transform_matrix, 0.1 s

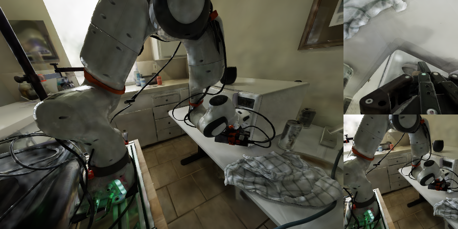R 623 -67 44, 57 1 -82, -38 89 -25, 0. Camera 95 -383 468, 35 84 -41, 90 -42 -9
matrix: -0.725 -0.385 0.571 0.623 -0.460 0.888 0.014 -0.067 -0.513 -0.253 -0.821 0.044; gripper: 0.000

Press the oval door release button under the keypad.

matrix: -0.721 -0.392 0.572 0.626 -0.467 0.884 0.018 -0.065 -0.512 -0.254 -0.820 0.045
